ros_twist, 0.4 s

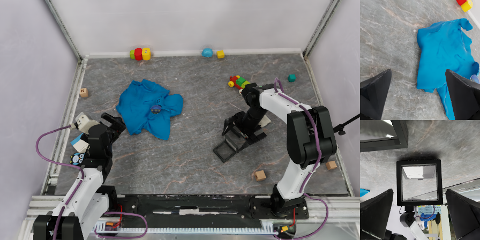R 240 -156 58, -21 27 -94, -82 -57 2, 85. L 289 320 99, 88 27 -38, 45 -73 52, 85. Camera -168 11 945, 50 4 -87, 1 -100 -4

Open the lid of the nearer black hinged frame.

right_twist: {linear: {x: 0.000, y: 0.001, z: 0.001}, angular: {x: 0.00, y: 0.00, z: 0.01}}
right_gripper: {position: 0.085}
left_twist: {linear: {x: 0.000, y: 0.000, z: 0.000}, angular: {x: 0.00, y: 0.00, z: 0.00}}
left_gripper: {position: 0.085}
